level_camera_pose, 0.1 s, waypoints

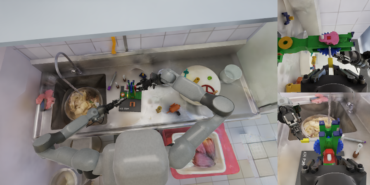R -36 1051 420, -71 70 2, 4 1 100, 32. L -110 1058 337, 88 -4 48, -1 -100 -5, 13. Camera 1285, -1 94 34, 100 2 0
R491763355429570502504501600032 L472764334588496548499400495013

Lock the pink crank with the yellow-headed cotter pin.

R491763355429570502503501600000 L472764335587495550496400497000
